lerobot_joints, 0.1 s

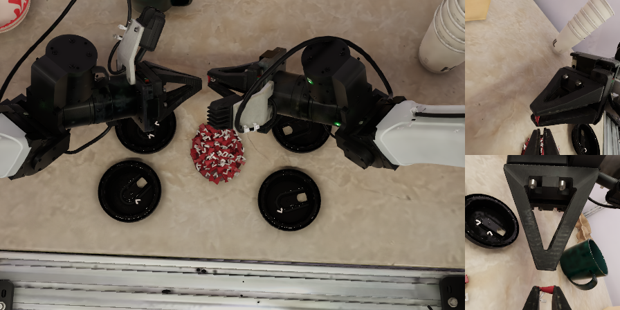R joints 46 114 51 43 -22 -57, 303 12 85, 32 89 -33, 71 1 71, 13. L joints -40 103 41 39 29 -30, 291 48 98, 30 -89 -35, -63 -46 63, 5. Camera 1 6 860, 24 -2 -97, -1 -100 1
{"right_j1.pos": 46.4, "right_j2.pos": 114.3, "right_j3.pos": 50.7, "right_j4.pos": 43.2, "right_j5.pos": -22.0, "right_j6.pos": -56.9, "right_grip.pos": 14, "left_j1.pos": -39.8, "left_j2.pos": 103.1, "left_j3.pos": 40.5, "left_j4.pos": 39.2, "left_j5.pos": 29.5, "left_j6.pos": -29.6, "left_grip.pos": 5}

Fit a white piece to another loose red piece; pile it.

{"right_j1.pos": 46.4, "right_j2.pos": 114.3, "right_j3.pos": 50.7, "right_j4.pos": 43.2, "right_j5.pos": -22.0, "right_j6.pos": -56.9, "right_grip.pos": 10, "left_j1.pos": -40.2, "left_j2.pos": 103.5, "left_j3.pos": 40.9, "left_j4.pos": 39.2, "left_j5.pos": 28.6, "left_j6.pos": -30.1, "left_grip.pos": 1}
